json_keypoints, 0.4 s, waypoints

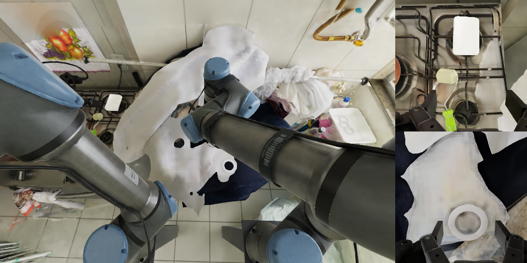R 475 -53 239, 3 -3 -100, 0 100 -3, 70. L 564 544 210, 37 0 -93, -1 -100 0, 88. Camera 68 -1 901, 47 2 -88, 2 -100 -1
{"right": {"points": [470.7, -49.0, 359.2, 474.5, -98.0, 240.9, 474.8, -8.1, 237.8]}, "left": {"points": [519.0, 544.6, 321.0, 563.3, 490.5, 209.6, 564.6, 598.1, 209.9]}}

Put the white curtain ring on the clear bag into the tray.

{"right": {"points": [470.7, -50.4, 349.2, 474.3, -98.9, 230.7, 474.7, -9.6, 227.9]}, "left": {"points": [519.0, 544.7, 321.3, 563.3, 490.6, 209.9, 564.5, 598.2, 210.1]}}
